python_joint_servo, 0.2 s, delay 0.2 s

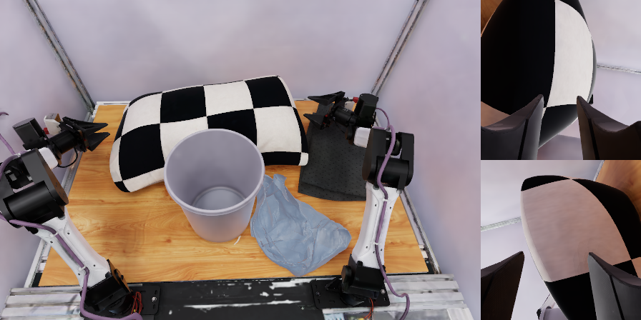R joints -13 137 92 32 -55 91, 588 -273 133, 72 68 -13, -24 7 -97, 65. L joints 32 117 74 13 63 -62, 479 413 157, 81 -53 -23, 19 -14 97, 32. Camera -147 0 868, 57 -2 -82, -3 -100 1
right.servo_j([-0.219, 2.392, 1.603, 0.563, -0.966, 1.586])
right.gripper.move(0.065)
left.servo_j([0.561, 2.042, 1.300, 0.219, 1.091, -1.080])
left.gripper.move(0.032)

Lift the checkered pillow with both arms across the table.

right.servo_j([-0.205, 2.399, 1.608, 0.561, -0.987, 1.595])
right.gripper.move(0.064)
left.servo_j([0.567, 2.018, 1.298, 0.221, 1.098, -1.105])
